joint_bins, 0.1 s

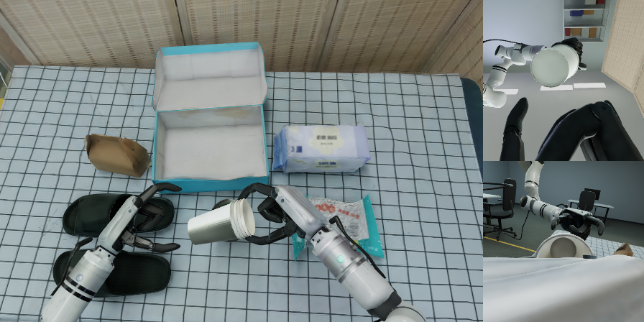R joints 11 -102 54 -105 -78 9 -7, 373 -35 223, -17 98 -8, 98 18 13, 63, tips -23 84 128, -37 135 142, -31 78 85, -43 79 67, -60 77 59. L joints -30 -83 -8 -92 87 65 -47, 375 99 223, 0 -98 21, 100 0 2, 96, tips 15 72 140, 25 154 146, 30 81 88, 41 81 70, 55 84 57. Camera 221 -28 870, 38 0 -92, -2 -100 -1

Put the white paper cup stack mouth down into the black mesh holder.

117 118 129 128 109 124 147 154 128 128 128 128 128 128 128 128 128 128 128 128 128 128 128 128 123 128 131 129 129 125 255 128 128 128 128 128 128 128 128 128 128 128 128 128 128 128
